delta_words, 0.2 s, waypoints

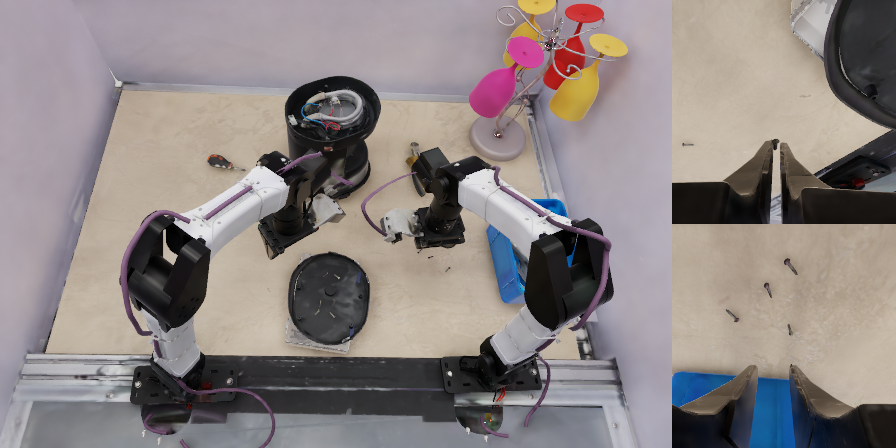R 280 878 428, 2 100 -2, -16 2 99, 25. L -85 859 383, -1 100 -2, 55 -1 -83, 4. Camera 956, 4 88 46, 100 -5 0

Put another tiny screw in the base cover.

R right 25 down 43 away 16 tipaway 1 ccw 13 tipleft 1 open 1 L right 70 down 3 near 35 tipaway 1 ccw 8 tipright 1 close 4
